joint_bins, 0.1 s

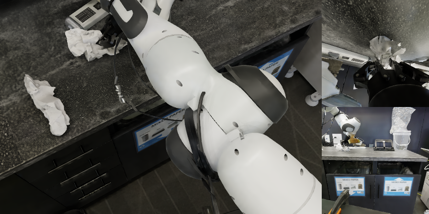R joints 33 69 -35 -57 84 123 -95, 802 326 50, 21 62 -75, -94 33 1, 38. Camera 104 291 865, 45 -11 -89, -23 -97 0

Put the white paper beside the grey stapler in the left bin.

130 124 126 125 126 127 130 2
